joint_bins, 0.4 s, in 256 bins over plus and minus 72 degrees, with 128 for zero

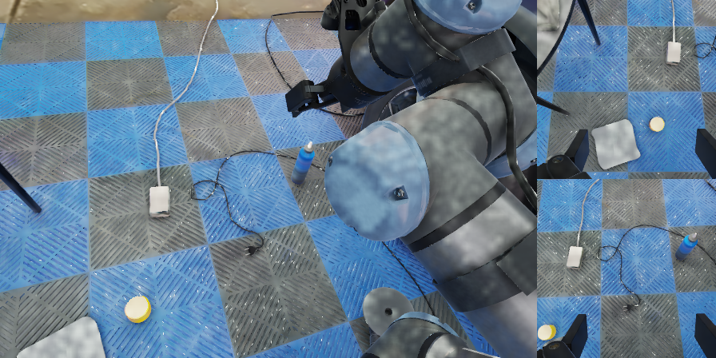R joints -71 -61 -111 -69 79 17, 434 -273 762, 51 -2 -86, -3 -100 1, 88. L joints -46 -54 -111 -85 71 40, 374 288 753, 45 -2 -89, 0 -100 3, 88. Camera 68 -6 1110, 54 -30 -78, -31 -94 15

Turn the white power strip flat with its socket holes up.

134 99 135 153 122 132 255 128 128 128 128 128 128 255
